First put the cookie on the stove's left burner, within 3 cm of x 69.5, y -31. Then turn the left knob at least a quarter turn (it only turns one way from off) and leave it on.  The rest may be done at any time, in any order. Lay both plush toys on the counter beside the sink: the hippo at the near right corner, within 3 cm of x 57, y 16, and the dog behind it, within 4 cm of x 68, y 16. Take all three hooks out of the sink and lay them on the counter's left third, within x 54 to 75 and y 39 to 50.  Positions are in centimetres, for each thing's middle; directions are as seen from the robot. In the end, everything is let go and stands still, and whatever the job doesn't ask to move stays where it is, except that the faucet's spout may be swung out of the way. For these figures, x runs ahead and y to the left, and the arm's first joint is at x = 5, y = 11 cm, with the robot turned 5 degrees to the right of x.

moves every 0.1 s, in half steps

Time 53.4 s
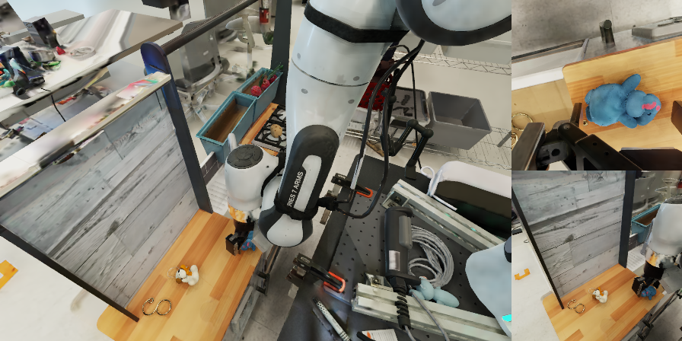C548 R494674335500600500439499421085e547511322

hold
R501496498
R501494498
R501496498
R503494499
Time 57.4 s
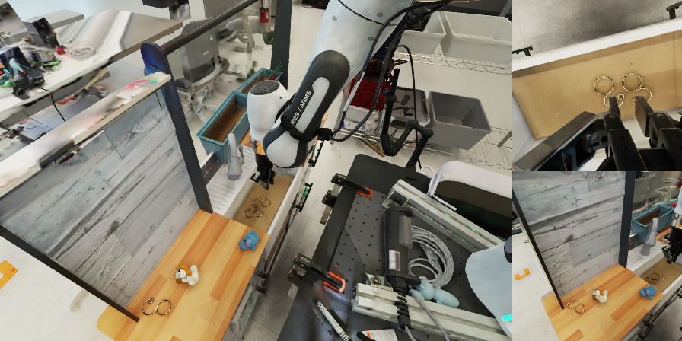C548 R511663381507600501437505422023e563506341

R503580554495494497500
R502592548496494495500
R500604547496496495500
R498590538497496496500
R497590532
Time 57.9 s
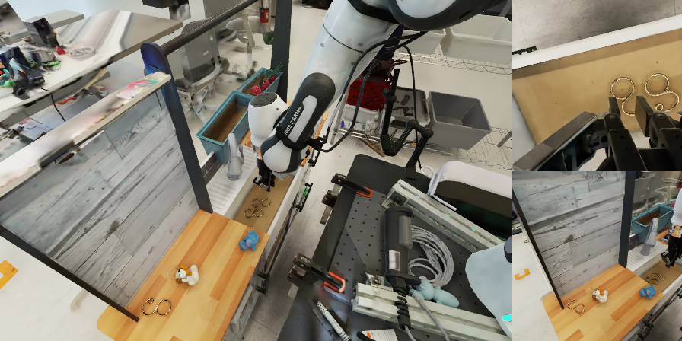C548 R513676387509600500438506422023e562518345

R496586525496496498500
R495582522496496498500
R495576518496496498500
R496568516496496498500
R497554514
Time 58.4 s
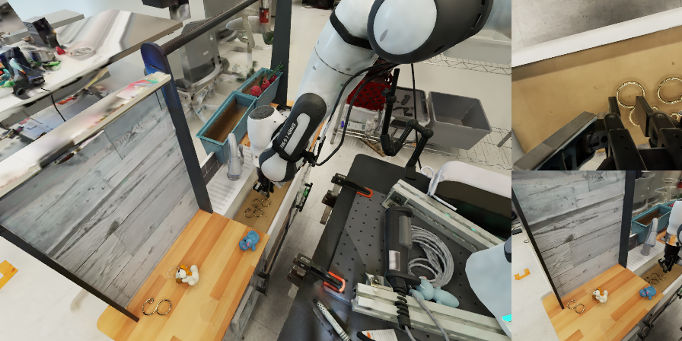C548 R513686389510600500438506422023e561528347

R497546514
R498540512
R499540511
R500540509
R501542507496496498500
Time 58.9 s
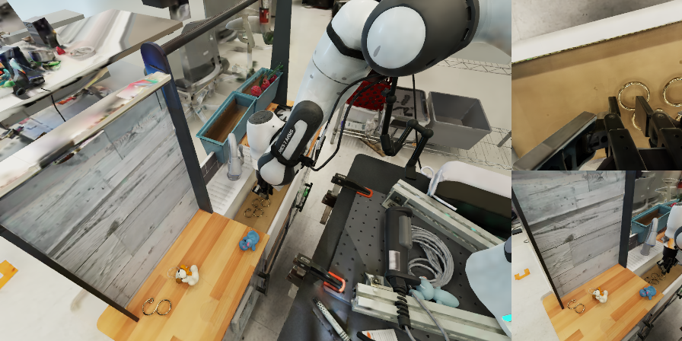C548 R512690389510600500438506422023e560532347

R502540508496496498500
R501534507
R501528507
R502522505
R502520505
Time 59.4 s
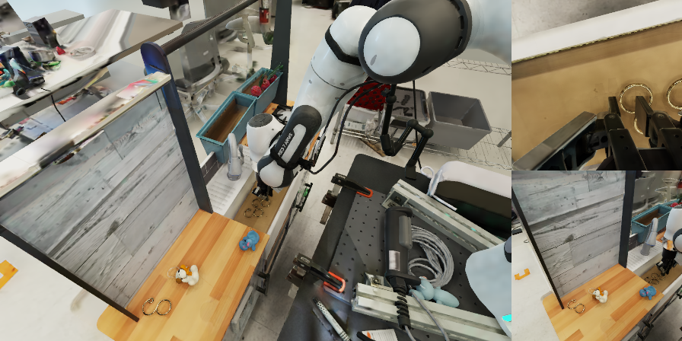C548 R512692390510599500438506422023e560535348

R502518505
R502518505
R501514503
R502508501
R500504500
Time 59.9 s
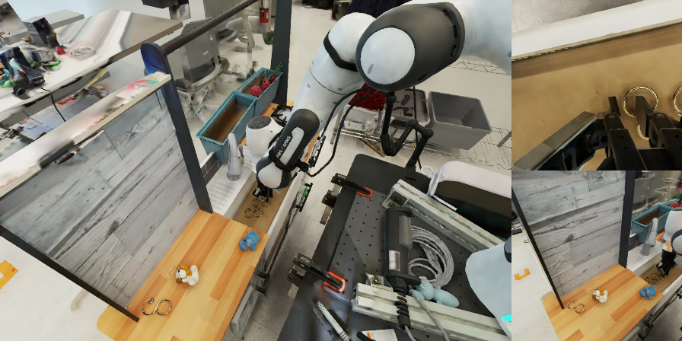C548 R513695390511599499440506421023e560538348

hold
R498496499
R499496497
R500496496
R500496496
R500496496
R500496496
R502496496
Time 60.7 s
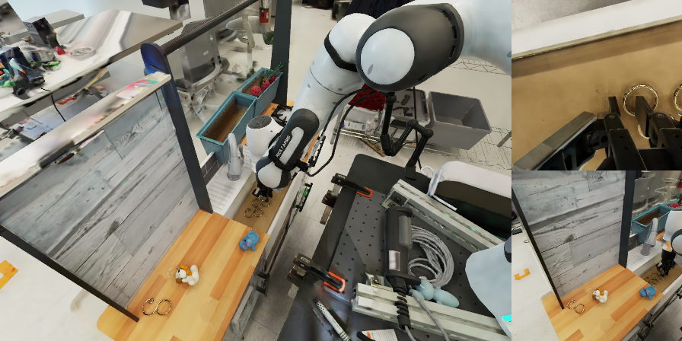C548 R512695390511599498439505421023e560538348

R504496497
R503496499
R503496499
R504496497
R502496496
R501496498
R501496498
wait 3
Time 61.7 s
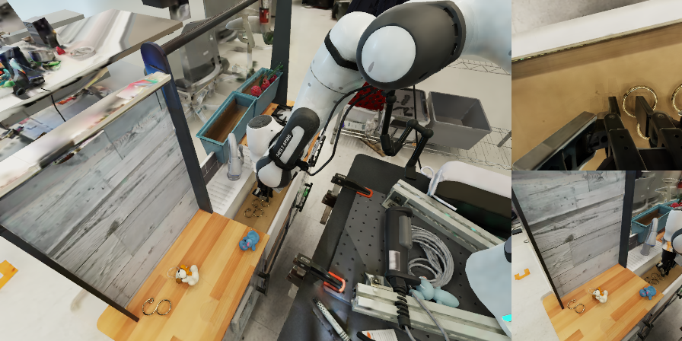C548 R513695390511599498439505421023e561538348

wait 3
R499508502
R496514503
R496518503
R496524503
R496524503
R495524504
R493520505
R491518509
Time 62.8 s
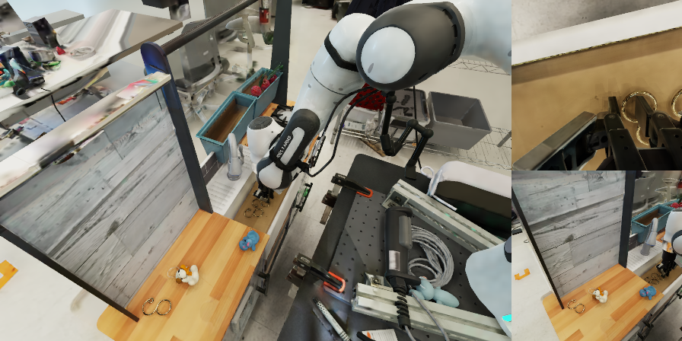C548 R513696389511599498439505421023e561538348

R491518509
R491518509
R492516507
R493514505
R496508503
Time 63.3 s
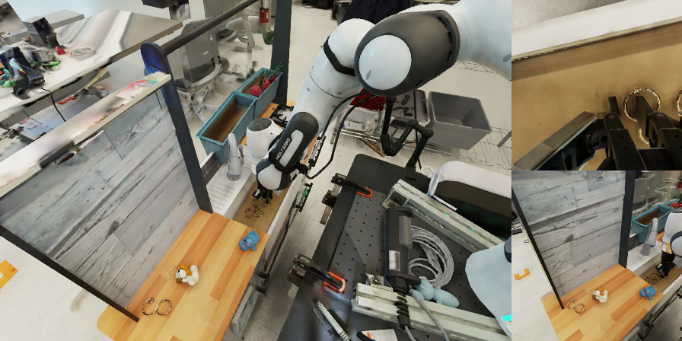C548 R512697390511599498439505421023e561540348

R497502501
hold
R502502496
R502502496
R502502496500500500477
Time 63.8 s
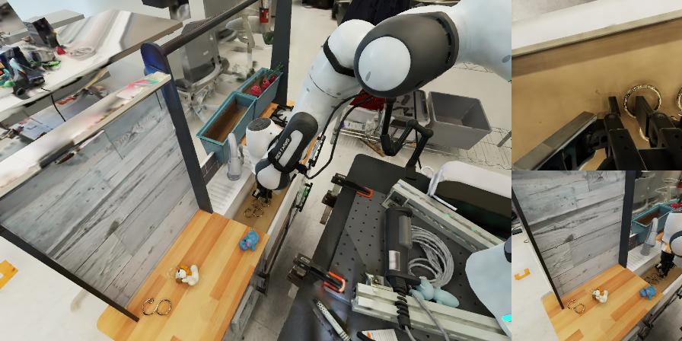C548 R512697391510599498439505421023e561541348

R502502496500500500477
R502502496500500500480
R503502495500500500489
R503502495500500500493
R503502495500500500493
R503502495500500500493
R502502496
R502502496
R502502496
R502502496
R502502496
R502502496
R502502496
R502502496
R502502496
R502502496
R502502496
R502502496
R504476493500496500493
R506452492500490500493
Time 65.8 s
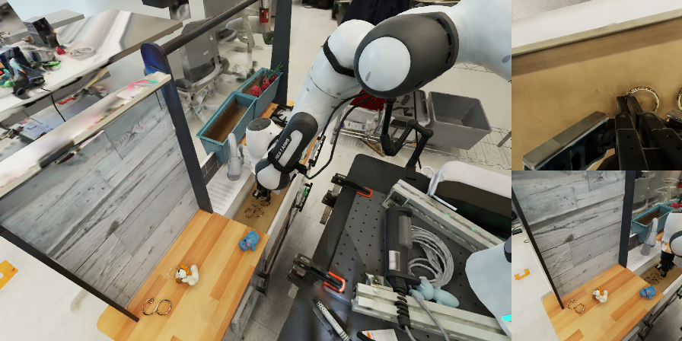C548 R512697391510599498440505420007e561539348

R507406483499482502493
R506362476500476504493
R498328461500470504493
R504354463501478503493
R505352448500476504493
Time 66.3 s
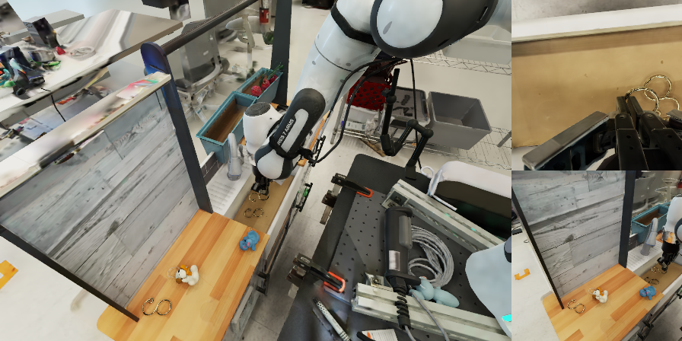C548 R509681386509600499451503413007e561524346

R499366425500470504493
R487370400502464505493
R479390394502466505493
R476410397502470505493
R476430404503474506493
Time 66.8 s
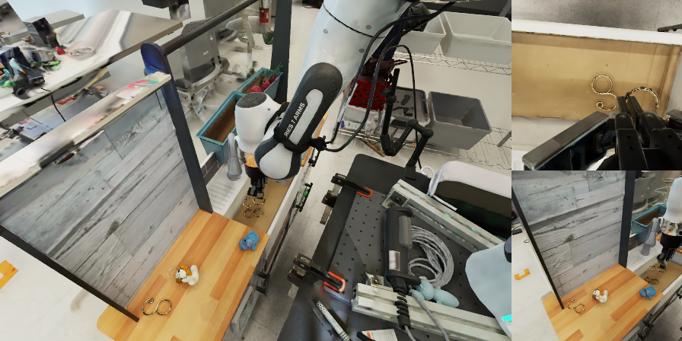C548 R504665369507600498467500406007e561509340

R487446434503480506493
R484458440504482505493
R478464439504484505493
R469468430503484506493
R473470440503486506493
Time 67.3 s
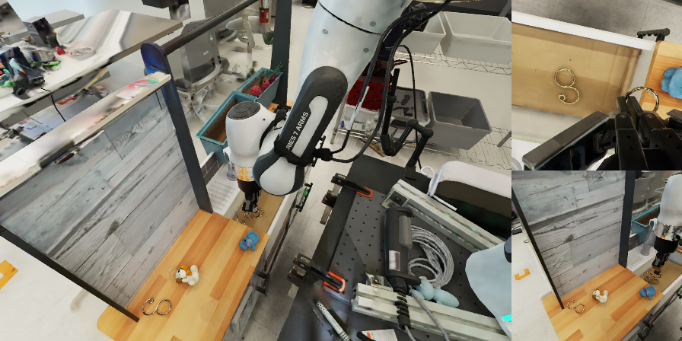C548 R499663356506600498477499403007e559505335

R471470439504488505493
R467470438506490506493
R462470430506490506493
R469470443506492506493
R467470439503492506493
